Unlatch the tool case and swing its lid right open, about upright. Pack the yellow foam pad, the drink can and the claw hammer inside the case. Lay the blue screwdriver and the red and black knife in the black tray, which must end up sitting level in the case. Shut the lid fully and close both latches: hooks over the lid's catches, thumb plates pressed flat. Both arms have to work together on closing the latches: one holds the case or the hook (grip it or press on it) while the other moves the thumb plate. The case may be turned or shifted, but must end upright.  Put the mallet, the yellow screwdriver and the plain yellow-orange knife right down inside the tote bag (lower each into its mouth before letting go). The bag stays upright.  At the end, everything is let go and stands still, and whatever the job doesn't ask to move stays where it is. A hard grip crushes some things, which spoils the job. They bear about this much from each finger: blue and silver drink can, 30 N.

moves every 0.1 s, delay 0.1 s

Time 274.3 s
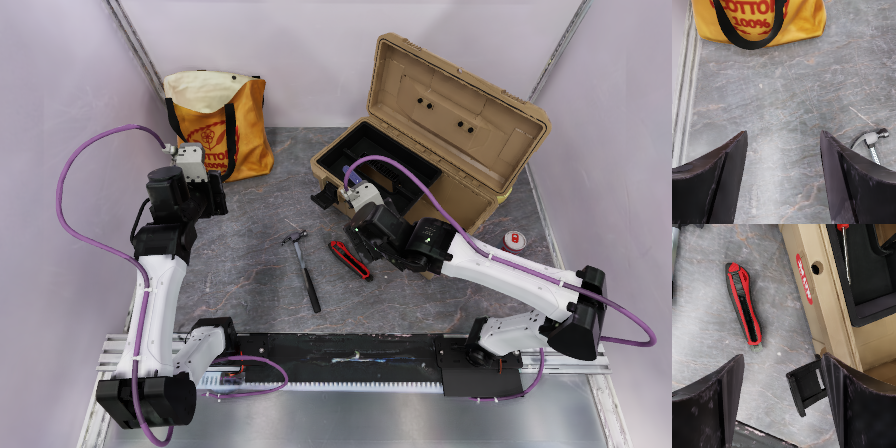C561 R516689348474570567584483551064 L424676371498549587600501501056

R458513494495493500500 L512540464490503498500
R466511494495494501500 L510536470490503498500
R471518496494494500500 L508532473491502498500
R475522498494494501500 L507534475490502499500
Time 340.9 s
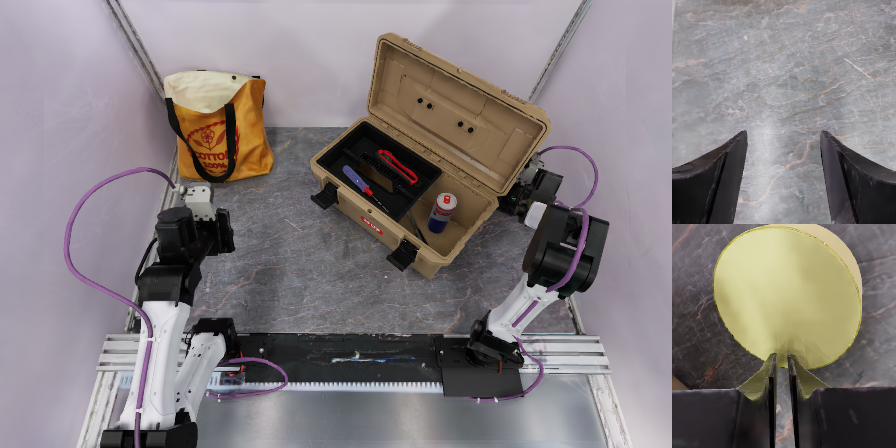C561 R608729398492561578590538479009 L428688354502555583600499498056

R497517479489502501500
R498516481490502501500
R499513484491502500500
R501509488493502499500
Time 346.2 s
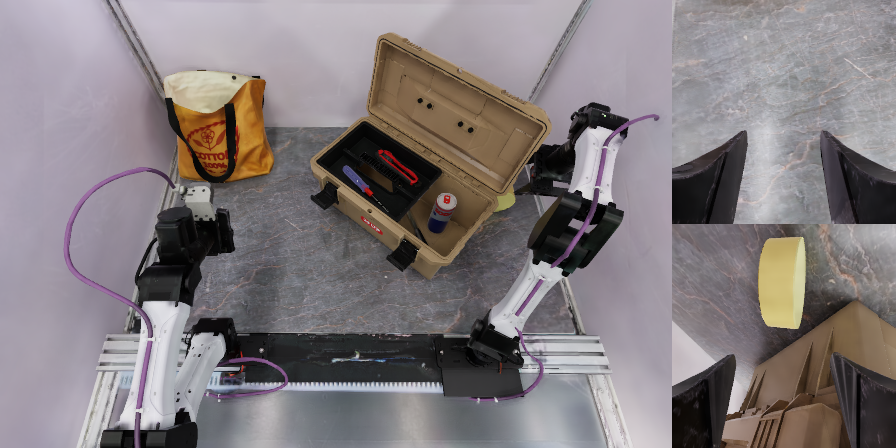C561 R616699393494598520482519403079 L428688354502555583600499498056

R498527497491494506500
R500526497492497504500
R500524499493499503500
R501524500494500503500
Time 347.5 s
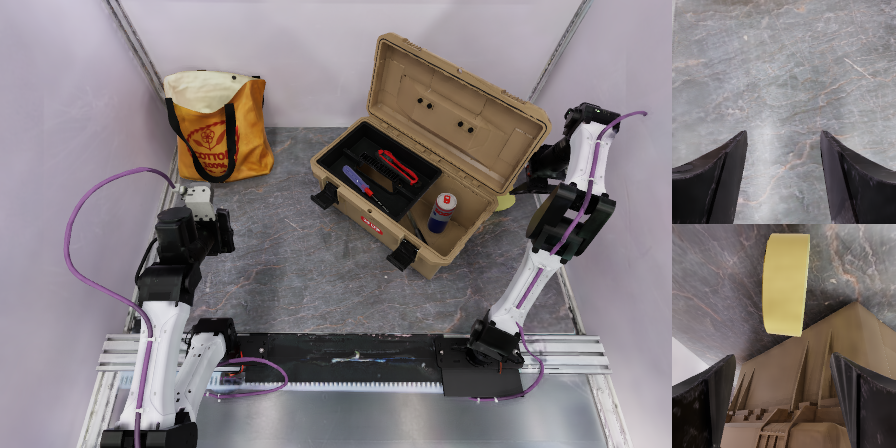C561 R615705395487598515489514402079 L428688354502555583600499498056

R502517499496500501500
R502512499497500500500
R502505498
R501502498
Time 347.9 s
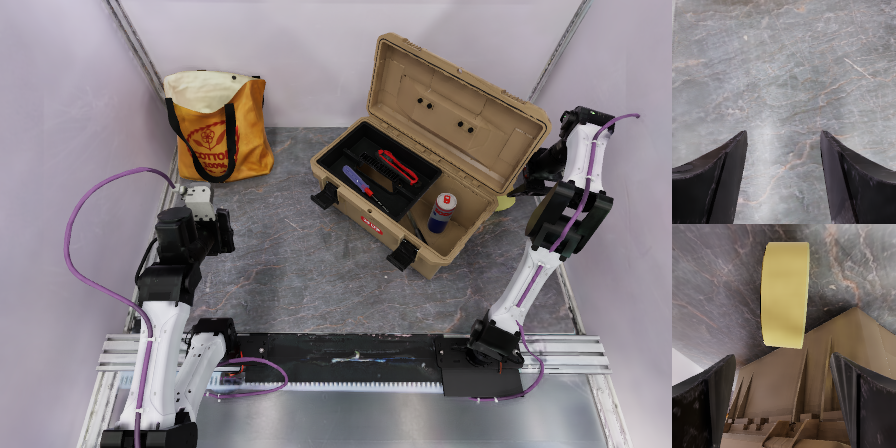C561 R614709396485598512489511401079 L428688354502555583600499498056

R501502498
R502502498
R501502498
R501502498
R501501498
hold
R501498499
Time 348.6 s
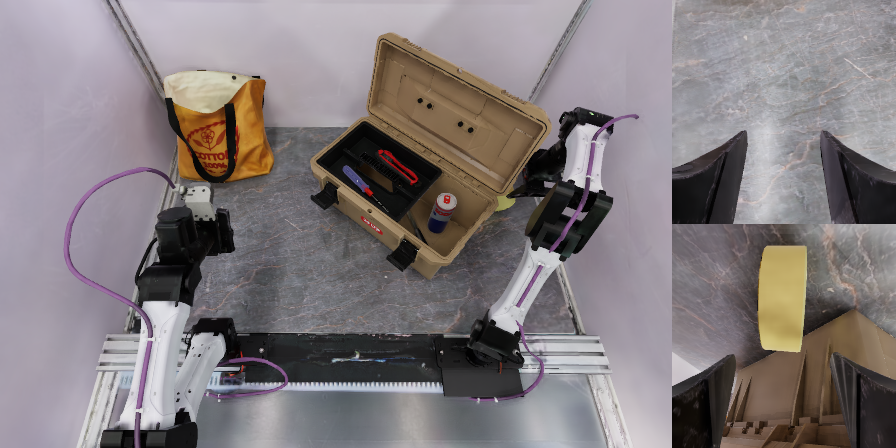C561 R615710396486598511489510401079 L428688354502555583600499498056

R501498499
R501498499
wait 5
R501507500
R502515500
R502514501
R501512504
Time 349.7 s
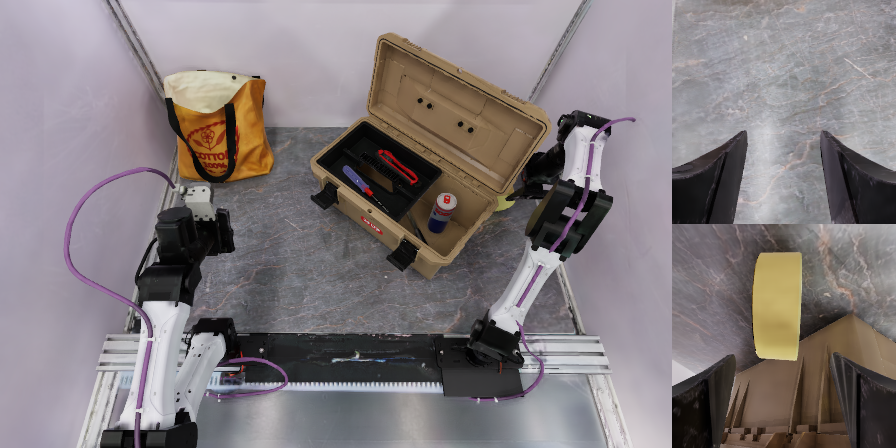C561 R615714394485599508489507401079 L428688354502555583600499498056

R500508507503501499500
R500511507503501499500
R499509507503501500500
R499504507504501500500
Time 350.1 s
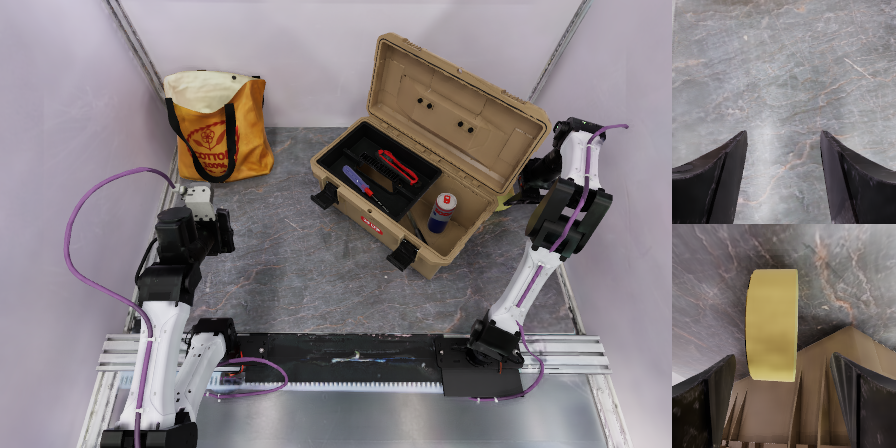C561 R615718394486599508489507401079 L428688354502555583600499498056

R498502507504501500500
R498502507503501500500
R497502506503501500500
R497502506503501500500
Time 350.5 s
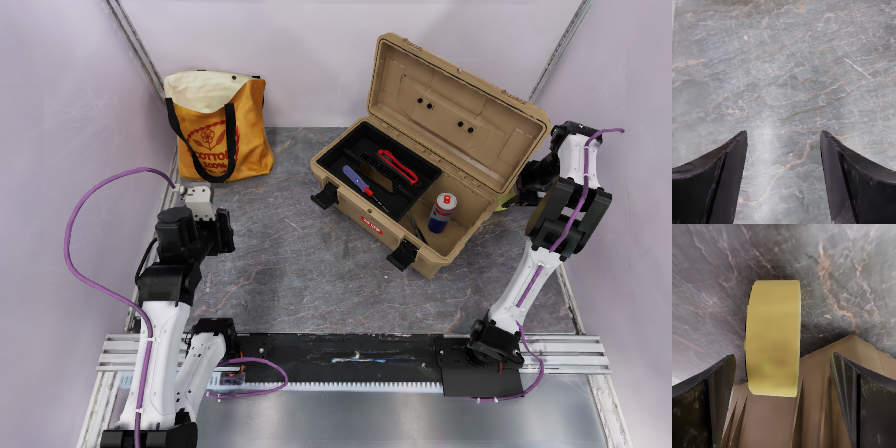C561 R615721395486599509489507401079 L428688354502555583600499498056

R496502506503501500500
R496499506503501501500
R496495506503501501500
R496494506503501501500
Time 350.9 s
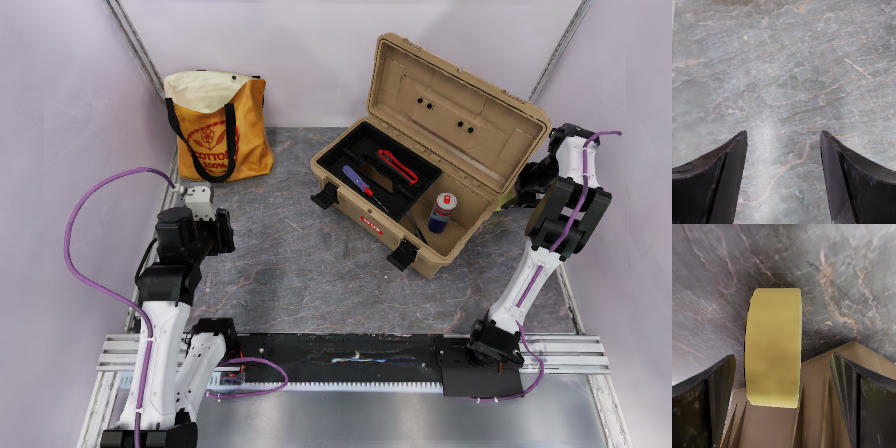C561 R615723395487599509489507401079 L428688354502555583600499498056

R496494506503501501500
R496494506503501501500
R496494505503501501500
R496495505
R496495504
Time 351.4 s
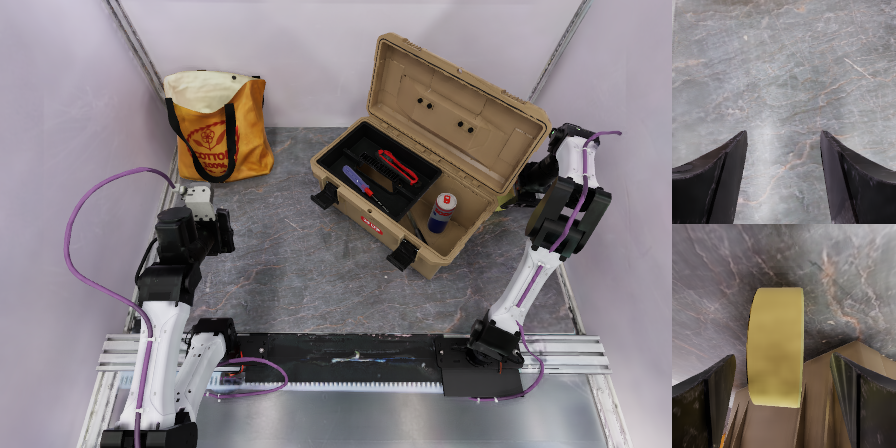C561 R615723395487599510488508401079 L428688354502555583600499498056

R496495502
R497496501
R498497499
R499499498
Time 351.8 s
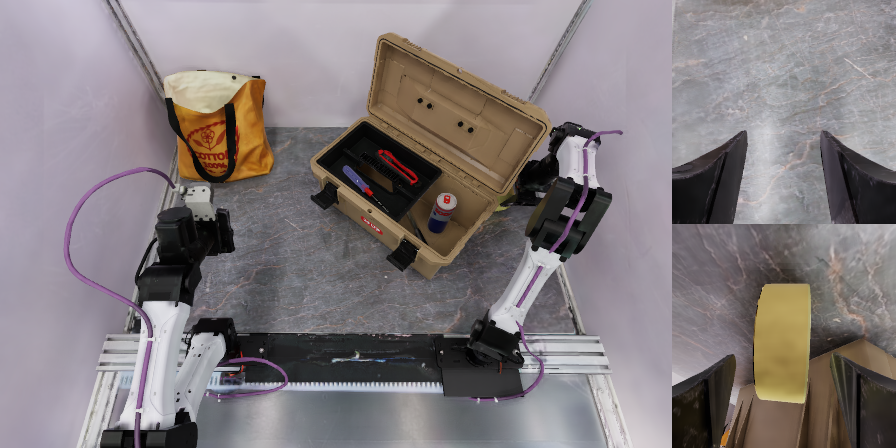C561 R615722396487598512487511401079 L428688354502555583600499498056

R499501498
R499502498
R498502498
R499502497
R499502498
R499502498
R499502499
R499502499
R499502499
R499502499499500500494
R499502499499500500494
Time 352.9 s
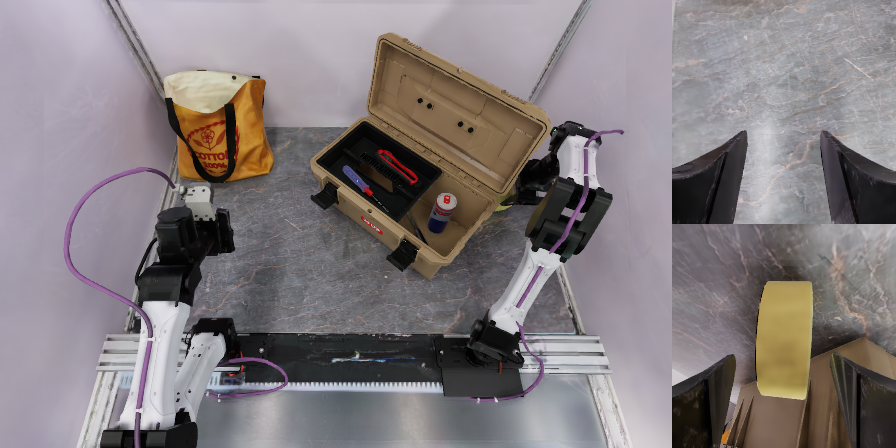C561 R615721397487598513487511401079 L428688354502555583600499498056

R499502499499500500488
R499502499499500500488
R499502499499500500488
R499502499499500500488
